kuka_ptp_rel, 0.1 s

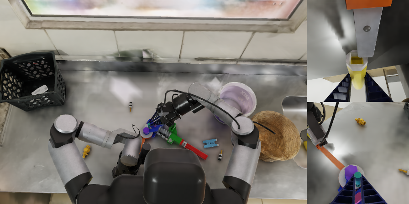R joints -86 -43 87 -64 23 -67 -12, 368 41 90, -37 79 -48, 90 44 2, 11. L joints -83 54 -89 -136 99 80 12, 78 158 20, -43 16 -89, -35 -94 -1, 24. Camera 7 32 1181, 40 0 -92, 3 -100 1

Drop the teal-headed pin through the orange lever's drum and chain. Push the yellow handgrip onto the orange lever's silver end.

R: PTP_REL {A1 0.03, A2 -0.08, A3 0.01, A4 0.03, A5 -0.02, A6 -0.09, A7 -0.08}
R: GRIP(0.0)
L: GRIP(0.0)
